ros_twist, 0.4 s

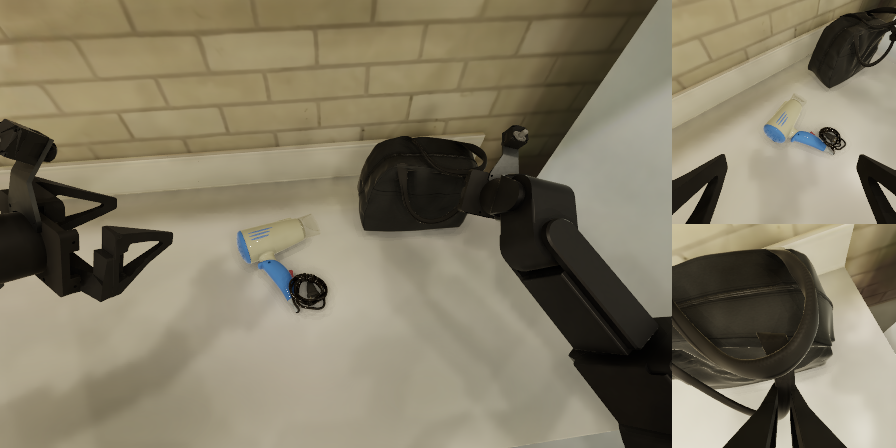R 717 -352 174, 75 3 -67, -15 -97 -20, 8. L 572 131 299, 69 -48 -54, -57 -82 0, 99. Base. Camera 340 -90 569, 63 -3 -78, -5 -100 0

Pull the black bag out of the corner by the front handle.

right_twist: {linear: {x: -0.096, y: 0.054, z: 0.003}, angular: {x: -0.01, y: 0.00, z: -0.23}}
right_gripper: {position: 0.000}
left_twist: {linear: {x: 0.000, y: 0.000, z: 0.000}, angular: {x: 0.00, y: 0.00, z: 0.00}}
left_gripper: {position: 0.099}
cmd_vel: {linear: {x: 0.000, y: 0.000}, angular: {z: 0.000}}
